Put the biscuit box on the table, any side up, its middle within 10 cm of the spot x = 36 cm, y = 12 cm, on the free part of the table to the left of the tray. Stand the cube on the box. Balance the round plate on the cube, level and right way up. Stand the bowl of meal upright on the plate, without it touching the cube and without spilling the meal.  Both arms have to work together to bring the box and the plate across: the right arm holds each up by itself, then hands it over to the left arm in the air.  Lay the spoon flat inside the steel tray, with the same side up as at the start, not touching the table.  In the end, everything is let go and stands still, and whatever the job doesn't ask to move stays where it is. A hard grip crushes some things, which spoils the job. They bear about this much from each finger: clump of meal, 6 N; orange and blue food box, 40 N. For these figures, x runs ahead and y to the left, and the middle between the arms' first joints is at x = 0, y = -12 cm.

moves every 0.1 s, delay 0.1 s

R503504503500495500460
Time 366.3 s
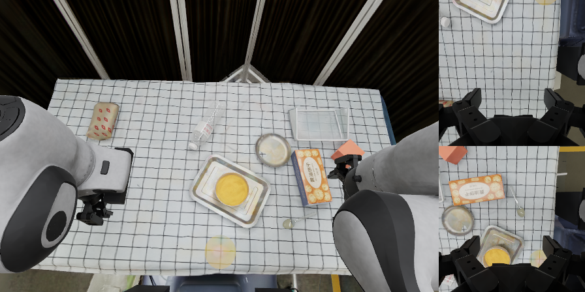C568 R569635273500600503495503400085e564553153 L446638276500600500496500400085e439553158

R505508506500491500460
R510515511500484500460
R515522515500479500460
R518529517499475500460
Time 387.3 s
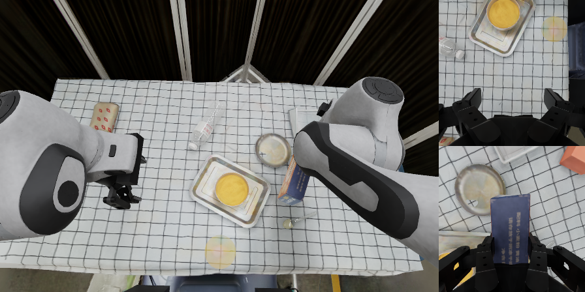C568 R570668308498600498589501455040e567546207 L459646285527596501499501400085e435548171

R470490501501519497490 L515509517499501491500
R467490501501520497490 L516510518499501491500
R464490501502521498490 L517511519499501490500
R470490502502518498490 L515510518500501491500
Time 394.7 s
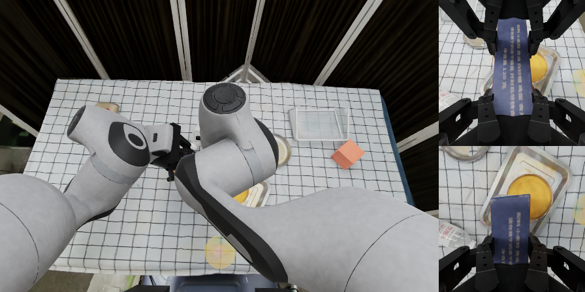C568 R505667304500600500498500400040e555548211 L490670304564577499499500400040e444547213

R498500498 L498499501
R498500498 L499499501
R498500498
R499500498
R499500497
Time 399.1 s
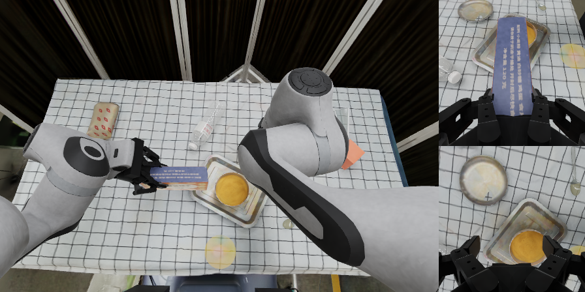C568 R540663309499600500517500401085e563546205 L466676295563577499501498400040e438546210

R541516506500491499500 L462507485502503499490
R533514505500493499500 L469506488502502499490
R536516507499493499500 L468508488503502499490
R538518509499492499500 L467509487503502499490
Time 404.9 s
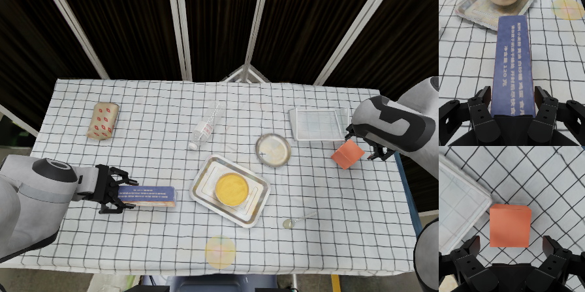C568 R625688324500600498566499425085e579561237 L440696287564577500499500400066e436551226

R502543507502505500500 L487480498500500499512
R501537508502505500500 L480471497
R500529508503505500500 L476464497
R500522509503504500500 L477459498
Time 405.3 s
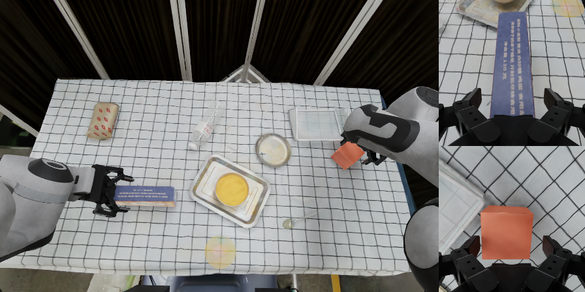C568 R625697323500600497565498424085e580564241 L437695287563578500499501400085e435551225

R500517510503504501500 L481460498
R500515509503504501500 L485464497498500498500
R501513509503504501500 L491472495497500498500
R501512510503504501500 L493476494497500498500
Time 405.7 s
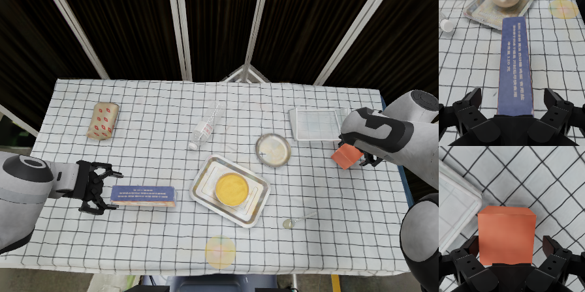C568 R625700323500600497565497424085e580566242 L431688288563578502499503400085e433549220

R501511510503504501500 L493479494497500498500
R501511510503504501500 L492479493496500499500
R501511510503504501500 L491478494496499499500
R501511510503504500500 L491477494497499499500
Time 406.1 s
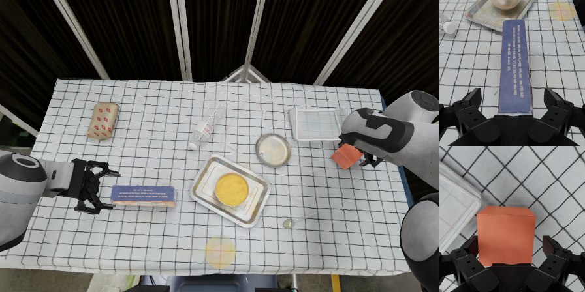C568 R625700323500600497565498424085e581566243 L430686288563577501499503400085e432549218

R501510509502503500500 L491477494497499498500
R501508507 L492478493497500498500
R500504505 L494481493497500499500
R500500503 L496483493497500499500
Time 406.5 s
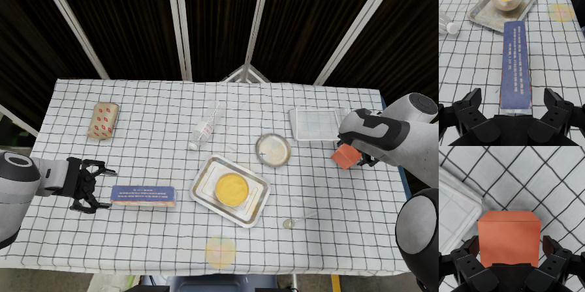C568 R625703325500600499563500422085e581568244 L428684288564577501499503400085e432548217

R500498501501500500460 L497485493497500499500
R499497500501500500460 L498485493497500499500
R499497498500500500460 L498486493496500499500
R498497497500500500460 L497487494497499499500
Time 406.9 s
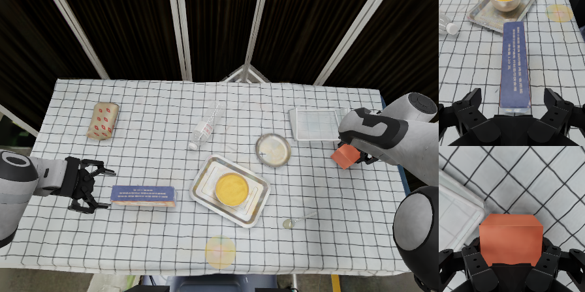C568 R626703326500600500562500422066e581568245 L428683287564577500498502400085e432548216

R498498496500500500460 L498490496
R498498496500500500460 L499495498
R498498496500500500460 L500499498
R498498496 L502503498
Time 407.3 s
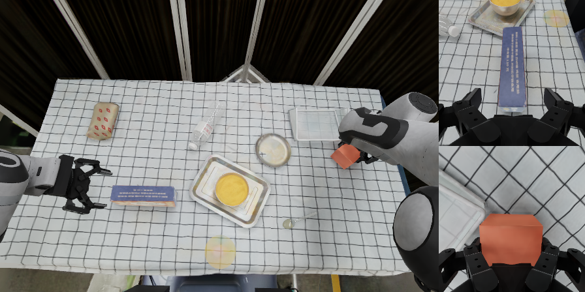C568 R626703326500600500562500422064e581568245 L427679287564577500500500400085e431547213

R498498496 L502504498
R498498496 L502504498
R498498497 L502504499
R499498498 L501504499
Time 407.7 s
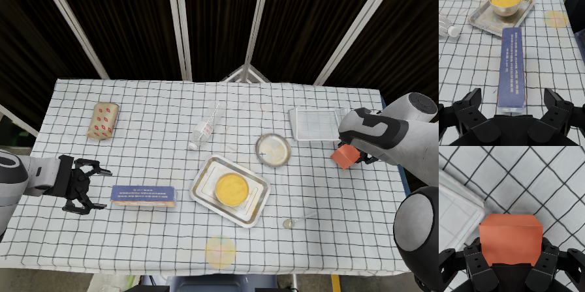C568 R625703326500600500562500422064e581568245 L427679286565576500500500400085e431547213

L501503500
L500503501
L500502502
L500502502
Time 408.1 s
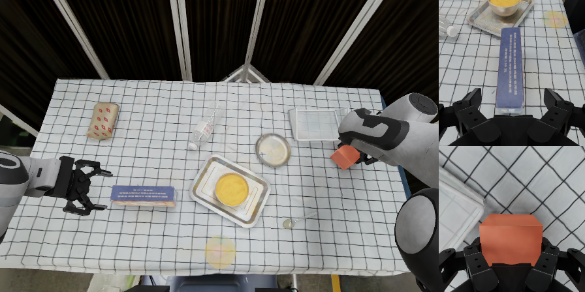C568 R625702325500600500562500422064e581568244 L427679286565576499500500400085e431547213

L500502502
L499502502
L499502502
L499502502
L499502501
L499502501
hold
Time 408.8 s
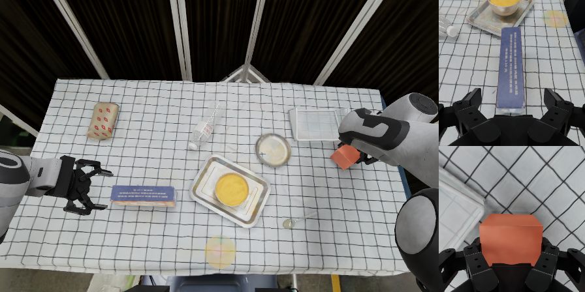C568 R625702326500600500562500422064e581568244 L427679286564577499499500400085e431547213

hold
hold
hold
hold
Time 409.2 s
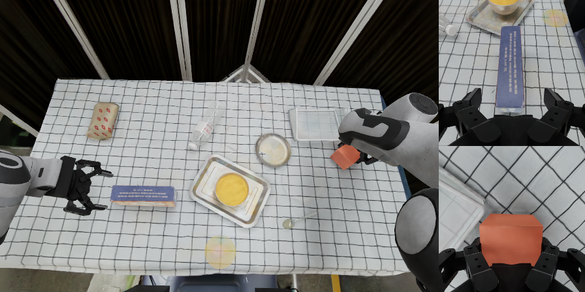C568 R625702326500600500562500422064e581567244 L427680286564577499499499400085e431547213

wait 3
R493490498 L498496503497497499460
R485479497 L497494503494493499460
R477467494 L495491504490490499460
R471458490 L494489503488488498465
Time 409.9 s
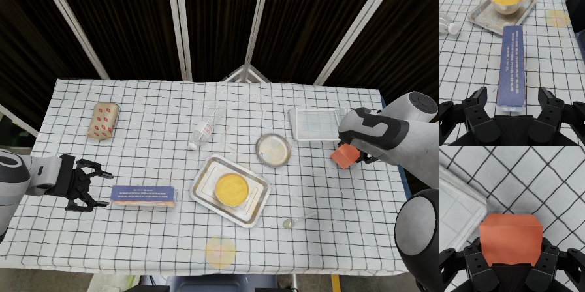C568 R624701327500600501562501422064e580566243 L427679287564577500502497400062e431547213

R469453485 L493487502487487497481
R477463483 L494490499489490498490
R477465481497499500490 L492490498489490498500
R476467480497498500490 L491489496488489498500
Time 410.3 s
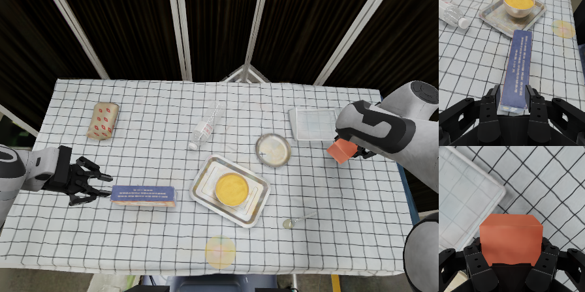C568 R615689327499600503562502421064e576560237 L426677289564576500514488402035e431547214

R472465480497498499490 L489488496486488497500
R477472483497498499490 L490489496489491498500
R472474482497497499490 L490489496488491498500
R468476481497496499490 L490489496487490498500
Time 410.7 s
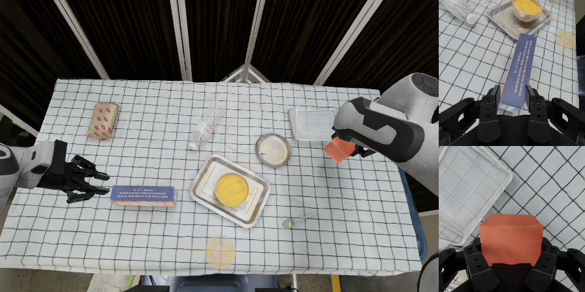C568 R608681325499600502563502422064e573555230 L425675290565576500524479405035e431547214

R463476479497495499490 L490488497486488497500
R471481482498496499490 L490490496489491498500
R467483481498495499490 L489490496488490498500
R464485480498494499490 L489489496487489498500
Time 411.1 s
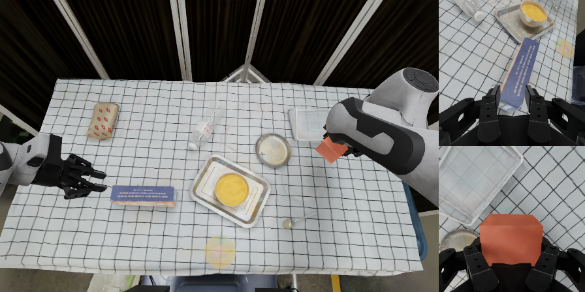C568 R598675322499600502565502424064e571552224 L423672291566575499533470411035e431548214

R459486478498493499490 L489487496486488498500
R467489481498494498490 L490489496489491498500
R465491481498494498490 L490489496488491498500
R464492481498493498490 L490489496487490498500
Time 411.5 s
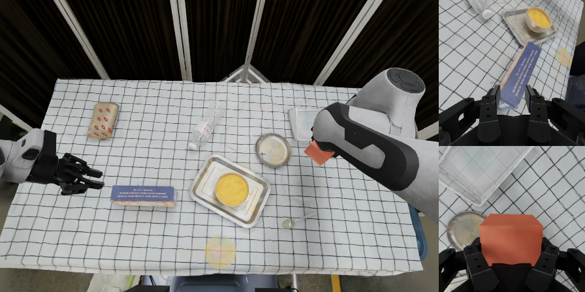C568 R587673320498600501569502428064e569550219 L422670292567574499542461418035e430548214

R459494480498492498490 L489488496486488498500
R469494483498493498490 L490490495489491498500
R467494482499493498490 L490489495488490498500
R466494482499493498490 L489488495487489498500
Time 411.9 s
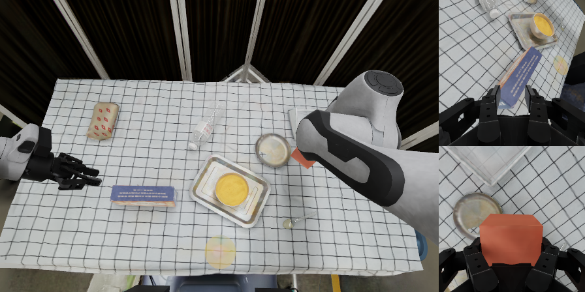C568 R575672317498600501573502432064e567549215 L421668293568573499549453427035e430548214

R461495481499492498490 L489487496486488498500
R469495484499493498490 L490489495489491498500
R467495484500493497490 L490489495488491498500
R466495484500493497490 L489489495487490498500
